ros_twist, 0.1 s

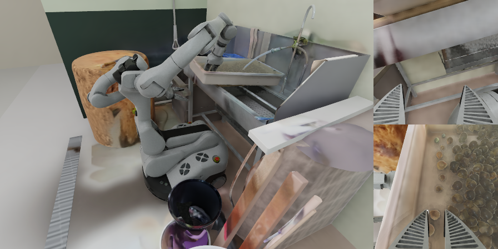R 463 67 862, -10 43 -90, 98 -9 -15, 32. L 370 253 649, 94 -1 -34, -12 -95 -28, 119. Camera -145 -1046 1314, 31 76 -56, 93 -38 0

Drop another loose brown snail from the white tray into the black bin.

right_twist: {linear: {x: -0.005, y: 0.010, z: -0.030}, angular: {x: 0.00, y: 0.00, z: 0.00}}
right_gripper: {position: 0.034}
left_twist: {linear: {x: 0.000, y: 0.000, z: 0.000}, angular: {x: 0.00, y: 0.00, z: 0.00}}
left_gripper: {position: 0.119}
